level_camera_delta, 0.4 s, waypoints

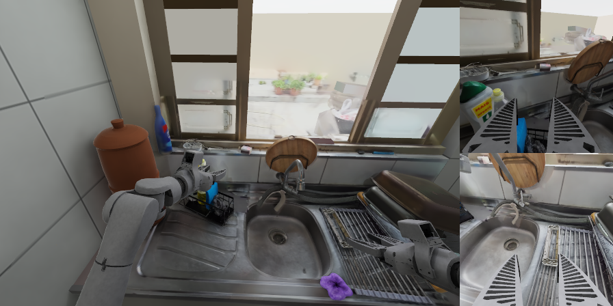R 436 550 389, -16 61 77, 98 0 20, 74. L -54 425 605, 38 37 85, 92 -1 -40, 65. Base. Camera 700, 0 50 87, 100 0 0

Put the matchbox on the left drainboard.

R497501484500498500501 L594485613496506503500 B500500500
